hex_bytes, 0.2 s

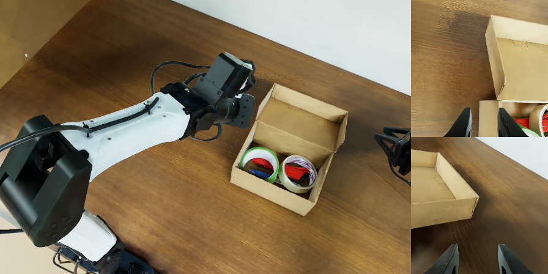R 412 709 382, -55 37 75, 83 14 54, 33. L 80 652 421, 44 75 49, 88 -25 -41, 21. Camera 811, 0 88 47, 100 0 0

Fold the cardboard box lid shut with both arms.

800800800800800800A8091C655919580943A4CC9C
